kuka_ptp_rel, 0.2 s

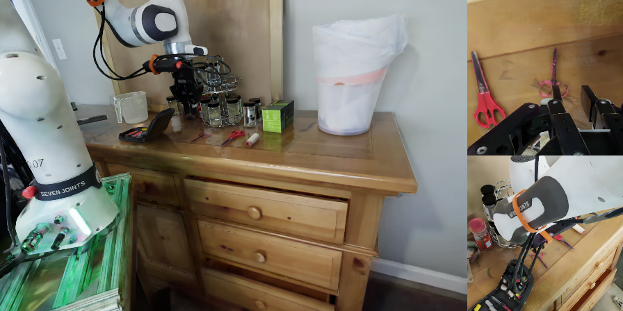R joints 19 -11 20 -150 3 140 0, 332 262 105, 1 -1 -100, -60 80 -1, 26. Camera 219 -593 335, 25 86 -44, 94 -33 -10

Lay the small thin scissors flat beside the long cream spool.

PTP_REL {A1 -1.01, A2 3.68, A3 -0.12, A4 -0.16, A5 -2.36, A6 3.74, A7 2.08}
GRIP(25.6)
